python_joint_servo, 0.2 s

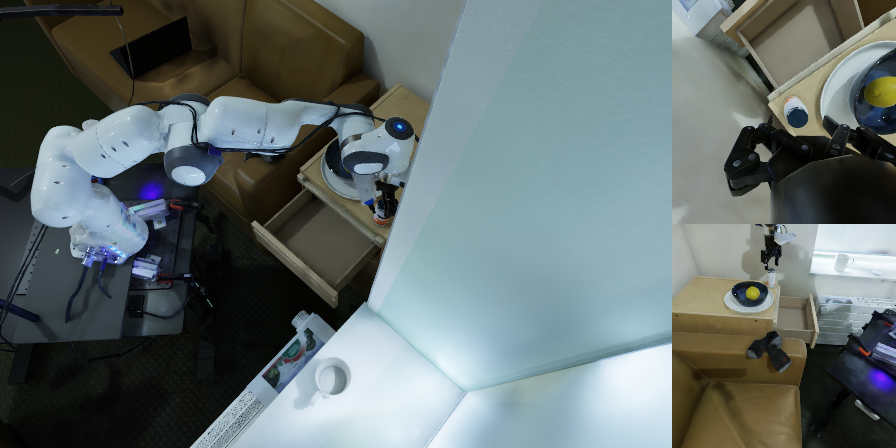R joints 5 60 -2 -57 1 117 -7, 777 58 309, -1 0 -100, -16 99 0, 84. Camera 599 -587 1434, 2 46 -89, 100 -5 0
arm.servo_j([0.093, 1.048, -0.032, -0.995, 0.019, 2.046, -0.120])
arm.gripper.move(0.084)

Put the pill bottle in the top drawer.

arm.servo_j([0.094, 1.109, -0.031, -0.953, 0.020, 2.071, -0.118])
